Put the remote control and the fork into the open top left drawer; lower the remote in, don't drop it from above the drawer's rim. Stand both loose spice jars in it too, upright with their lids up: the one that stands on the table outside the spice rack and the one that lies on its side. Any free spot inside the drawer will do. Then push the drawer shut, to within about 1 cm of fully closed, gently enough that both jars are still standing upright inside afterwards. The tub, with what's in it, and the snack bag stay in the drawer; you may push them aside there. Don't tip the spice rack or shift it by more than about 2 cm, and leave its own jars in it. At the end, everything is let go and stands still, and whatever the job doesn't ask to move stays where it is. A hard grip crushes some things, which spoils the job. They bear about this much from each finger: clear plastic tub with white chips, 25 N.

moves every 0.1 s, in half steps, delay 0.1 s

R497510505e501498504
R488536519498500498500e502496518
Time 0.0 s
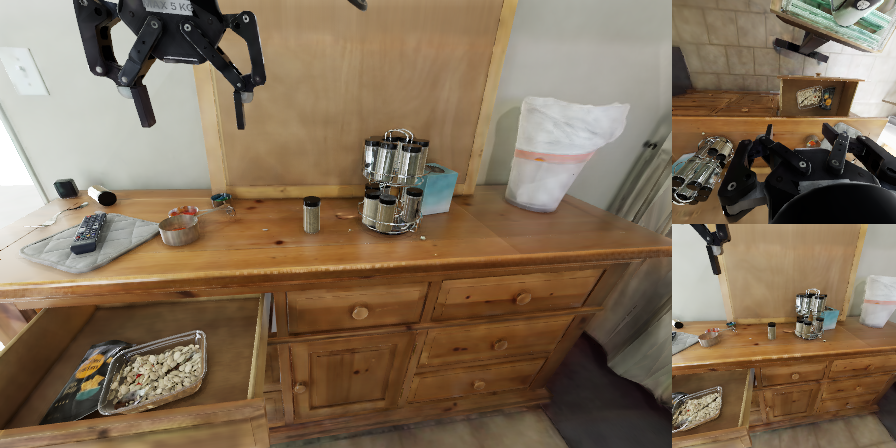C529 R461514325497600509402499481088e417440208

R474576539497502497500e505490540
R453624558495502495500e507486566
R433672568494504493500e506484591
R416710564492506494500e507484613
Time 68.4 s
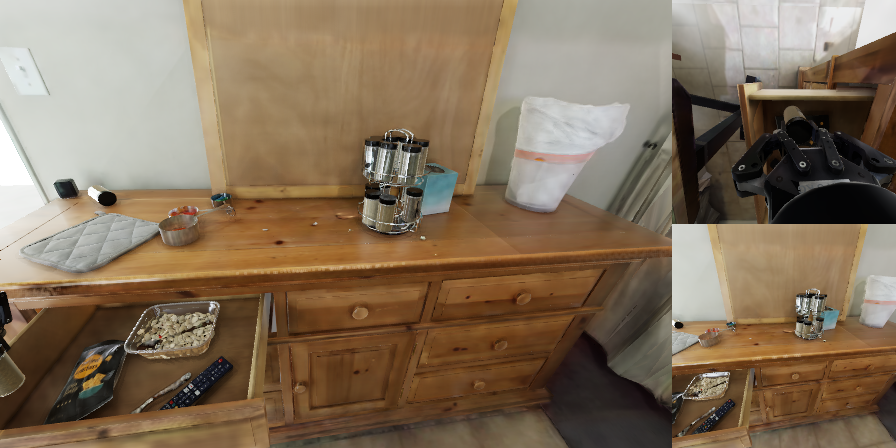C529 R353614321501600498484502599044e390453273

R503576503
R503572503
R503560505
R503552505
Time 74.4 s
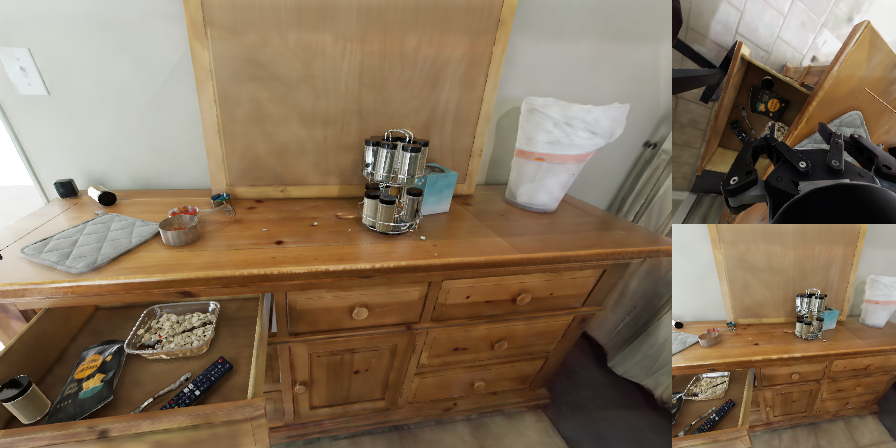C529 R355579339502599517438488577077e402441252

R466474606519452502500
R468478593517460502500
R467480602517458502500
R467480610519454502500
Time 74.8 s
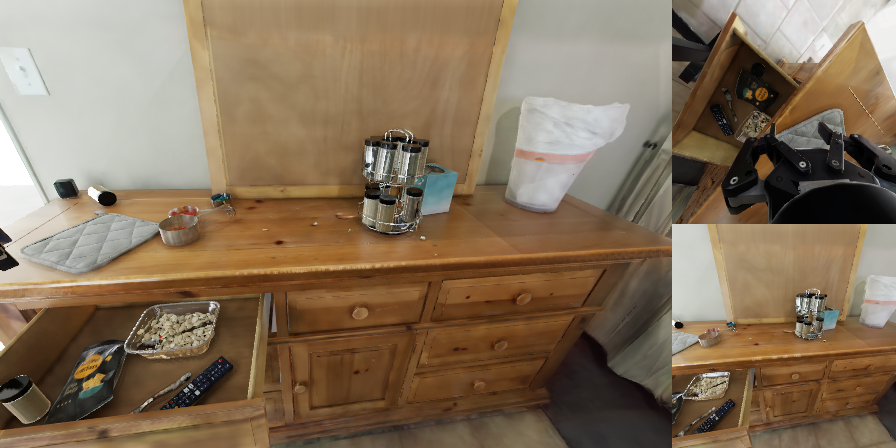C529 R354576349499598522424485564077e401442255

R467480598517460502500
R466482606519458502500
R461482611518452500500
R462484597516460500500
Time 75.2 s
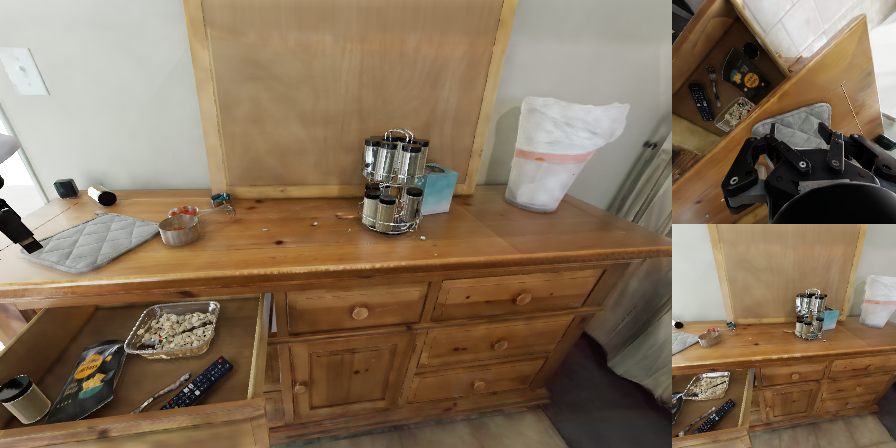C529 R353574359496596527414483548077e401444260

R460484603519456502500
R455484611519452502500
R457484594517460502500
R455486602517458502500
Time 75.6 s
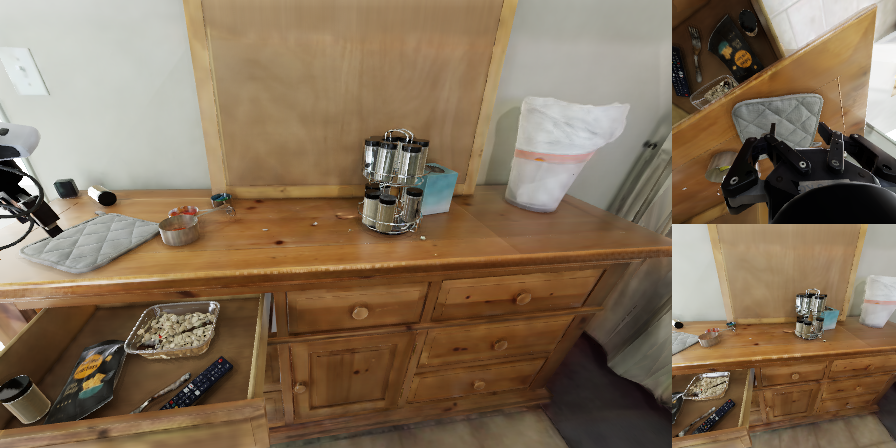C529 R351573370492595532406482529077e400447265

R451486609519454504500
R453486593517462504500
R453488601517458504500
R450490607519454504500
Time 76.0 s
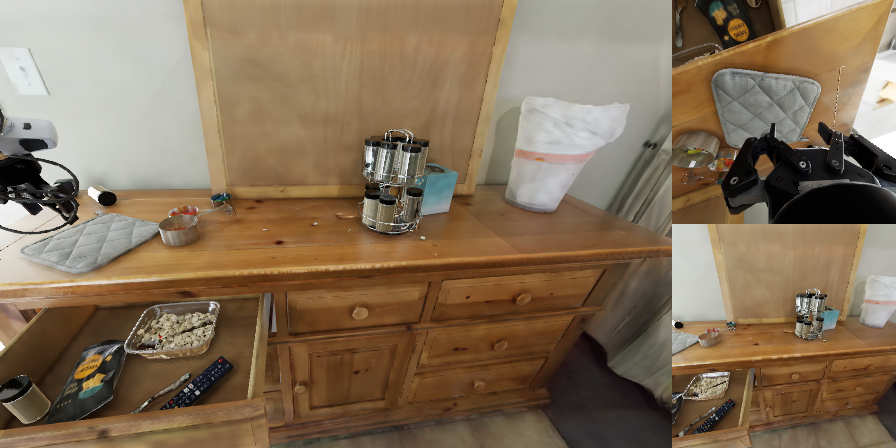C529 R349573380488593535402483511077e401450272

R451488593516462507500
R451490601518460506500
R446490608520454506500
R451488593518462506500
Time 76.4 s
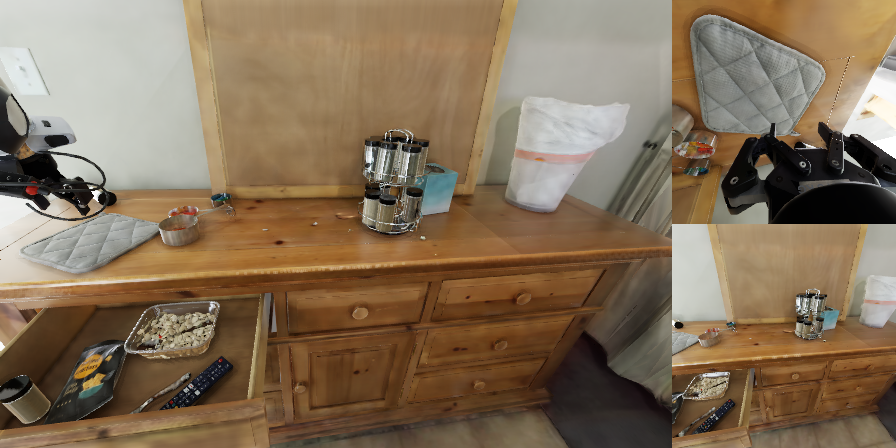C529 R346573389482591537402485491077e402455279

R449488604518460506500
R447490610520456506500
R452488595518464506500
R451492601518462506500
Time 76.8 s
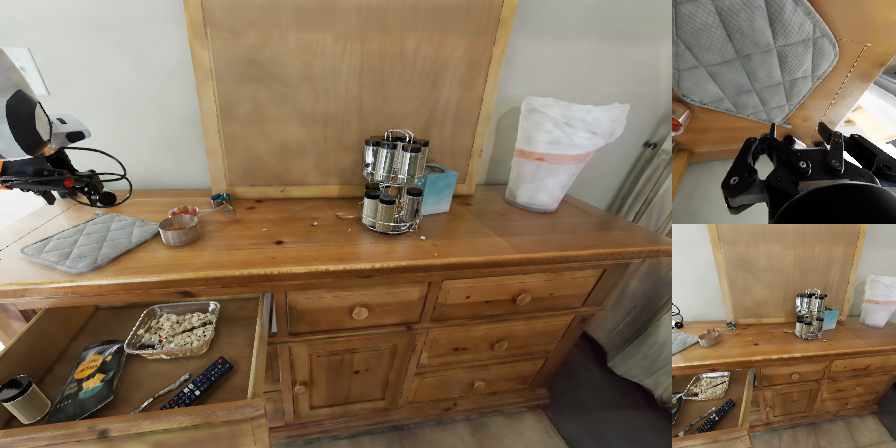C529 R342573400476589538405487471077e405461286

R450494607518456506500
R455490592515464505500
R457492602517460504500
R455494609519456504500
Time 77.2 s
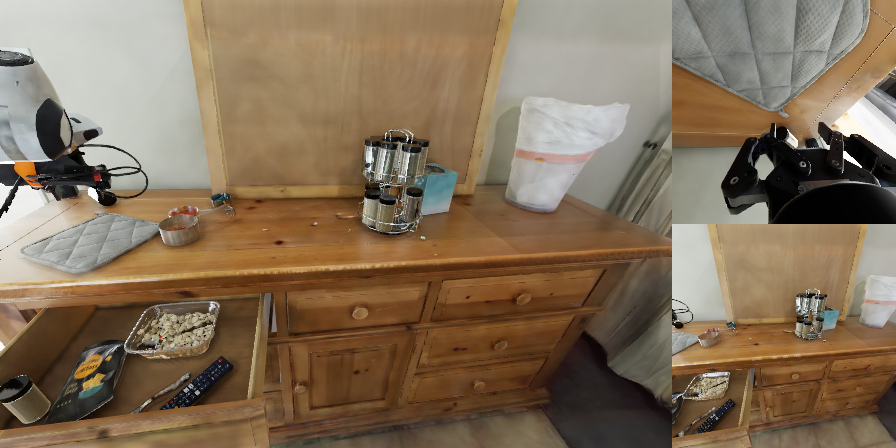C529 R338574409469587538412488454077e408469294

R459492593517464504500
R460494597517464504500
R464496594517464504500
R461494593517464502500
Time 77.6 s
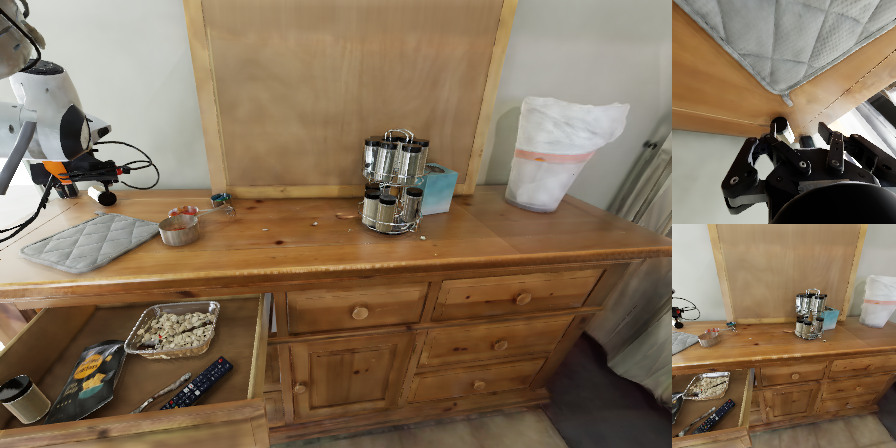C529 R334575419463585536422492438077e410478300

R470492578515474505500
R473492574513478505500
R476492565513480505500
R477490561513480503500
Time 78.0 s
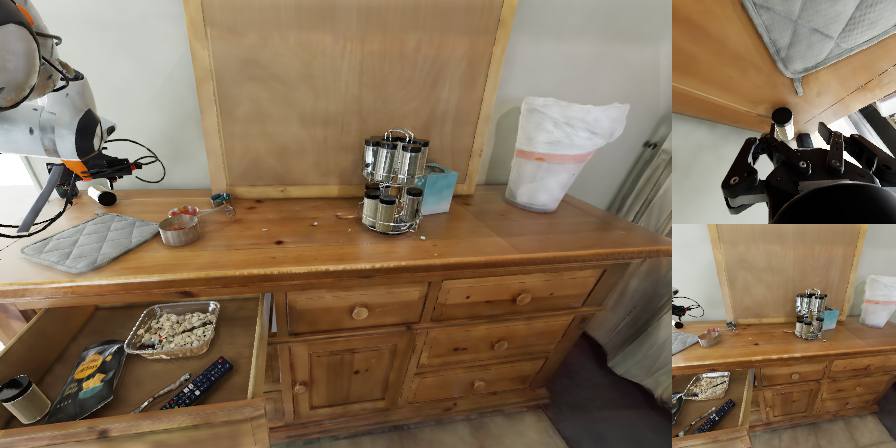C529 R331576426458584535431495428077e410487305

R480490556511482504500
R481490553511484504500
R483490551511486504500
R480492549511488504500
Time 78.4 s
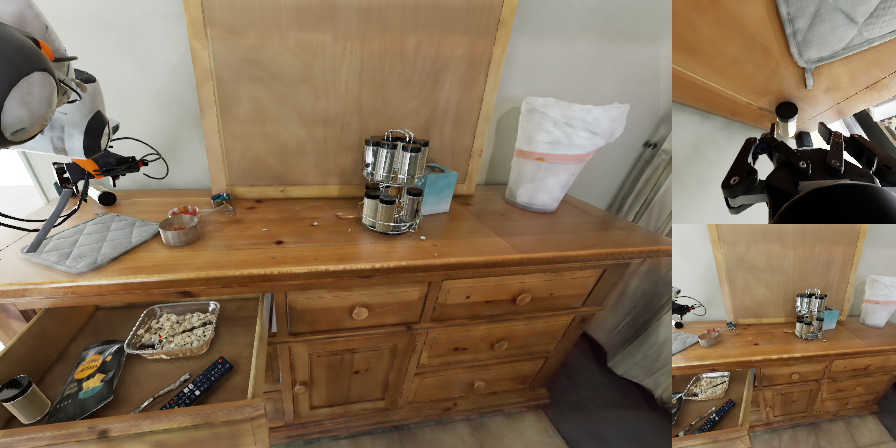C529 R330576430456583533436497423077e409493307

R479492546511488504500
R481492541511490504500
R486490536509492504500
R489490531509494504500
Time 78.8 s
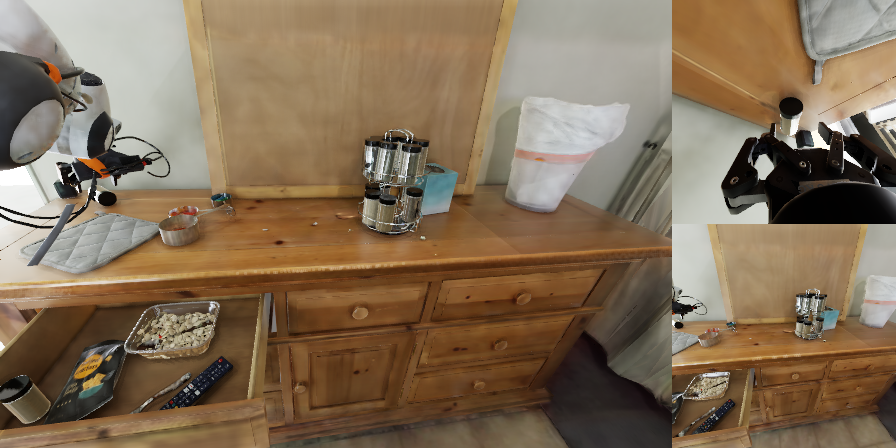C529 R328577433454583532440498420077e408498308

R490488527507496503500
R491488525507496503500
R491488523507496503500
R492490520507498503500
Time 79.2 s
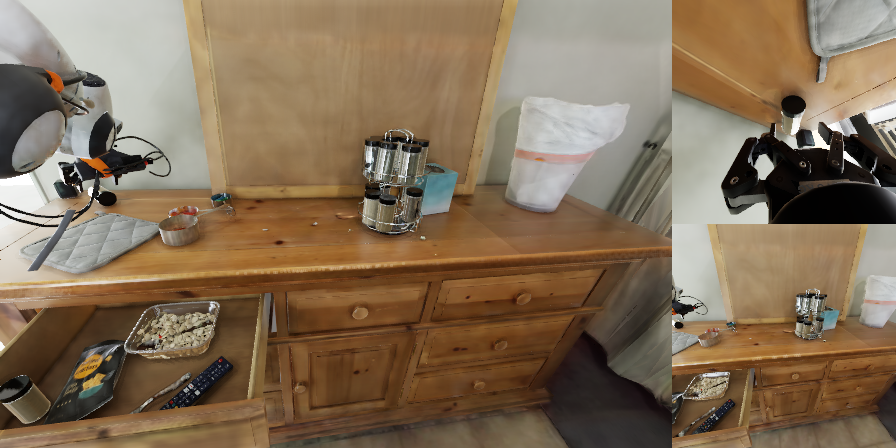C529 R328576434453582532441499419077e407500309

R495494513
R498496509
R499496504
hold
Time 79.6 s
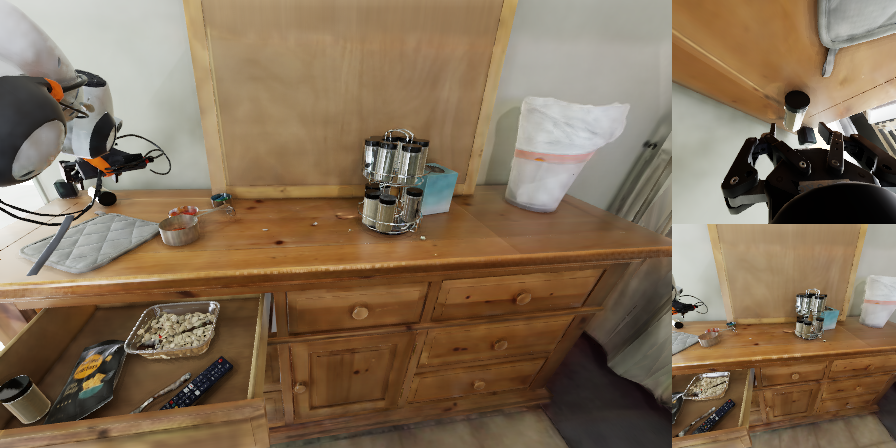C529 R327576437453581534442500419077e406501309

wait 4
R498518498
R496534499
R496544499500502500500
R497546503
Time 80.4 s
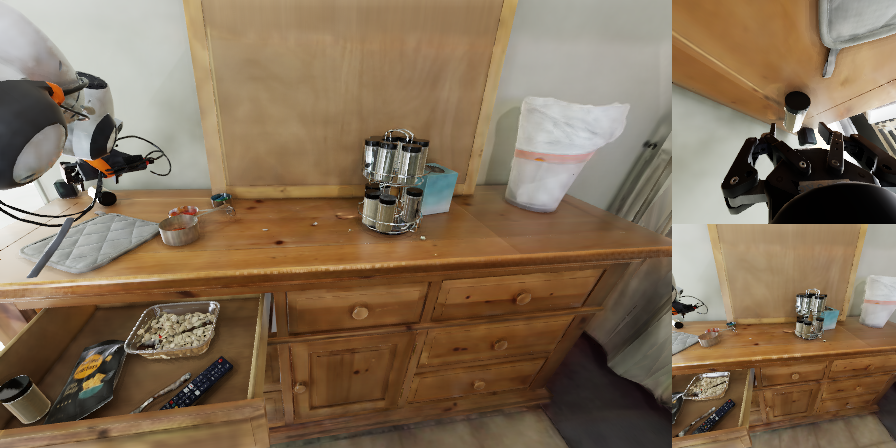C529 R327577436452581534442500419077e406502309

R497540505
R500530508
R500524510
R502520510502504500500
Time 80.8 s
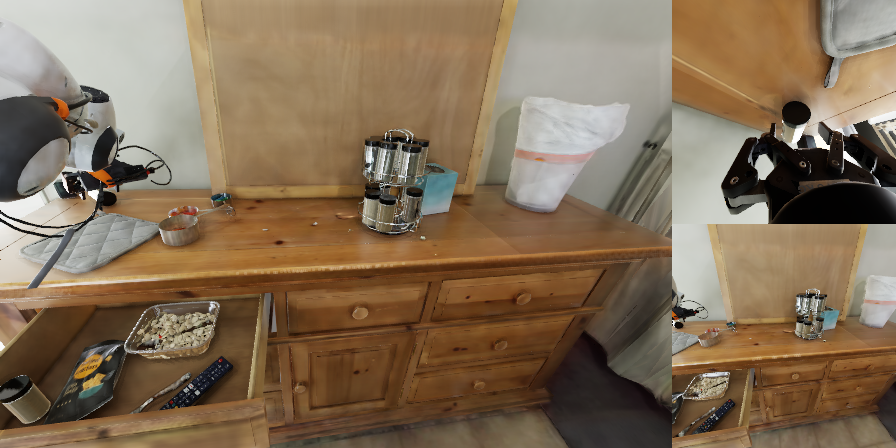C529 R326583436452581533442499419077e405506310

R502520510
R502520510
R502516508
R502510508
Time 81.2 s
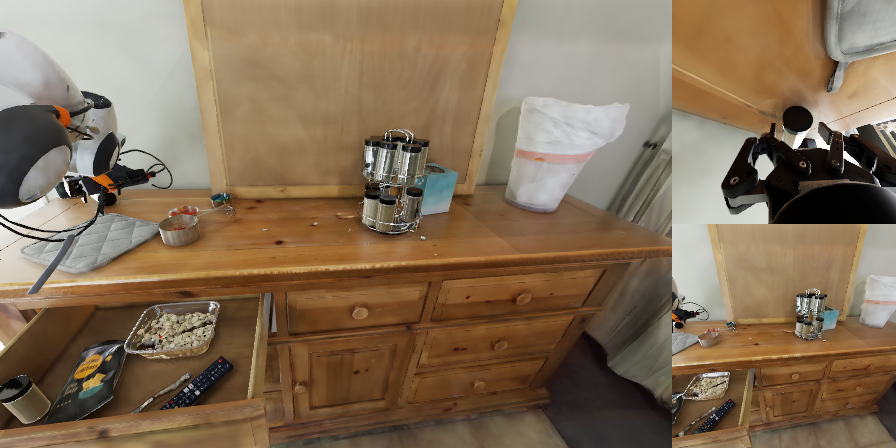C529 R326586436452581533441499419077e405507310

R502506508
R502502508
R504502507
R501502506
